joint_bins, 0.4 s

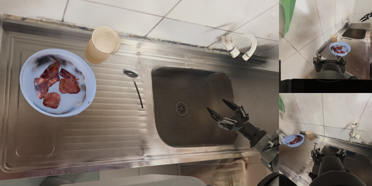R joints 41 -53 -66 123 55 -32 -51, 299 -456 374, 75 31 -59, 38 -92 1, 89. L joints 140 -26 -107 -119 -49 17 52, 354 331 363, 54 -61 -58, -80 -59 -12, 89. Camera 139 213 1020, 25 -46 -85, -7 -89 46

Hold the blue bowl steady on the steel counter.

128 128 128 128 128 128 128 255 159 207 140 141 143 68 135 255
